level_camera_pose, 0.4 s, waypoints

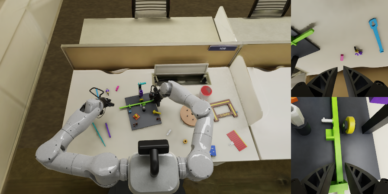R 65 1243 656, -46 88 9, -17 -19 97, 19. L -258 1137 607, 17 76 63, -97 0 26, 20. Camera 1272, 1 87 48, 100 -1 0
R516811414454588509483481597019 L436784402517576563403500526020

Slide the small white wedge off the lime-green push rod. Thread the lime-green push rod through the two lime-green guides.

R509811412454588509483482597013 L436784402517576563403500526022
